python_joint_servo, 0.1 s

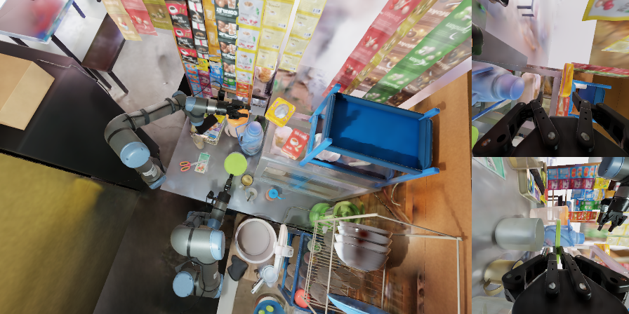R joints -31 -126 -130 70 77 -90, 483 36 209, 69 71 -10, 7 8 99, 10. L joints -73 -99 -106 11 44 -89, 691 260 485, 86 -49 -16, 21 4 98, 65. Camera 397 -198 1496, 12 25 -96, 90 -43 0
right.servo_j([-0.548, -2.202, -2.276, 1.226, 1.351, -1.563])
right.gripper.move(0.010)
left.servo_j([-1.268, -1.723, -1.853, 0.196, 0.768, -1.548])
left.gripper.move(0.065)

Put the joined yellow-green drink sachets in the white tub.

right.servo_j([-0.542, -2.331, -2.170, 1.254, 1.349, -1.560])
right.gripper.move(0.000)
left.servo_j([-1.298, -1.906, -1.663, 0.381, 0.704, -1.570])
